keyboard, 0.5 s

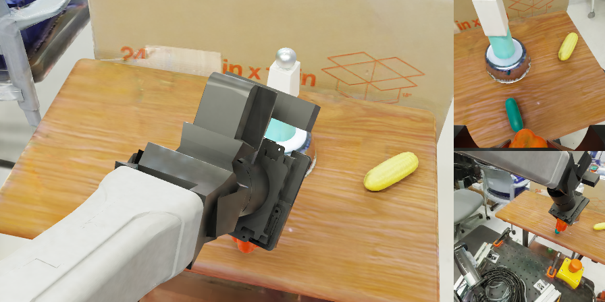R 29 535 350, 34 74 58, 87 -1 -50, 44. Camera 639, 0 77 64, 100 0 0

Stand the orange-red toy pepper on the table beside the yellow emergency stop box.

> d49 f15 s12 i1 x5
